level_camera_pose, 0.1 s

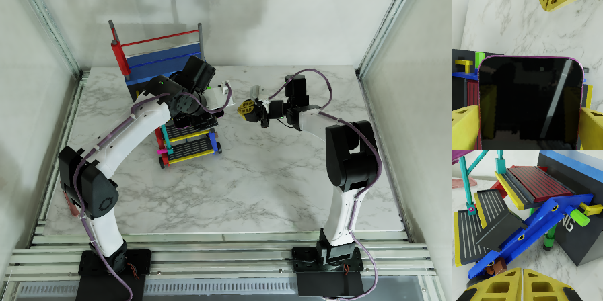R 51 781 597, -96 24 14, 11 -14 98, 0. L -53 706 548, 24 83 51, 31 43 -85, 71. Camera 946, 0 87 50, 100 -1 0
R513695399404524514511486598000 L487677387524583551531543415071

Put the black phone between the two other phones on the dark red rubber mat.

L483682398525587542524537410031
